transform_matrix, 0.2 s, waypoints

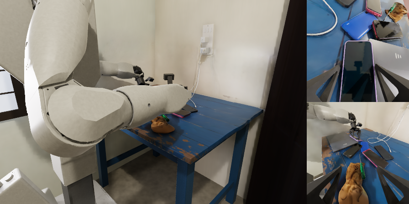R 391 -237 151, 50 81 -32, 85 -53 0, 88. L 606 160 32, -13 -66 -74, -94 -14 30, 89. Camera -229 -824 411, 64 70 -31, 74 -68 0
right matrix: 0.170 0.851 0.497 0.391 0.273 -0.525 0.806 -0.237 0.947 -0.002 -0.322 0.151; gripper: 0.088
left matrix: 0.300 -0.945 -0.132 0.606 -0.740 -0.143 -0.658 0.160 0.602 0.295 -0.742 0.032; gripper: 0.089

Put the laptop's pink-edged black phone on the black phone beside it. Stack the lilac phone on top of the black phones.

right matrix: 0.167 0.849 0.501 0.392 0.277 -0.528 0.803 -0.240 0.946 0.005 -0.324 0.151; gripper: 0.090
left matrix: 0.303 -0.943 -0.137 0.605 -0.740 -0.142 -0.658 0.159 0.601 0.300 -0.741 0.030; gripper: 0.090
